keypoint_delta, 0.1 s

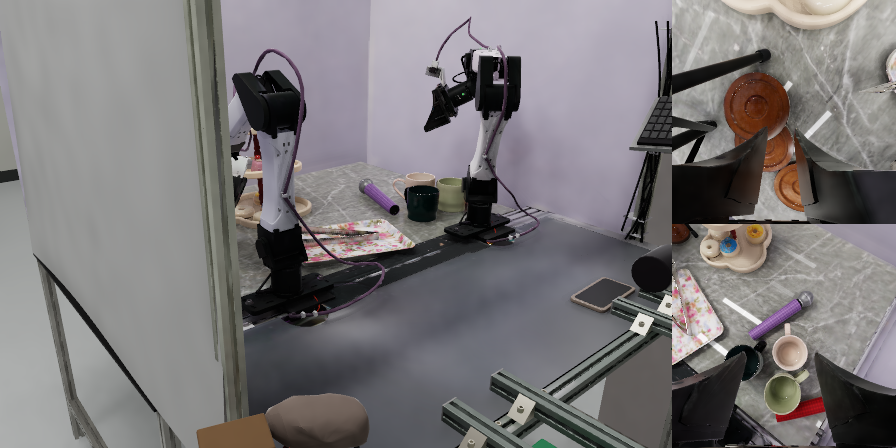R 267 325 1646, -85 47 25, 28 0 96, 87. L -280 503 1342, 1 81 59, 96 15 -22, 31. Camera 583, 0 36 93, 100 0 0

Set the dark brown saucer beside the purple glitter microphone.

R500500500499499495501499504 L497506499510498499501500500
